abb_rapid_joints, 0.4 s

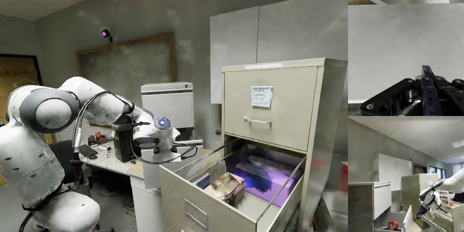R joints 10 -15 -16 -145 52 153 -84, 539 -8 294, 52 38 -76, -57 82 2, 0. Camera -172 -552 744, 81 54 -23, 54 -84 -6
MoveAbsJ [9.9,-15.0,-15.8,-145.2,52.3,152.6,-83.6], vmax, fine, tool0;
g_MoveTo 0.2;

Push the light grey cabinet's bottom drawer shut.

MoveAbsJ [12.9,-8.1,-16.2,-138.3,57.6,153.7,-86.6], vmax, fine, tool0;
g_MoveTo 0.0;
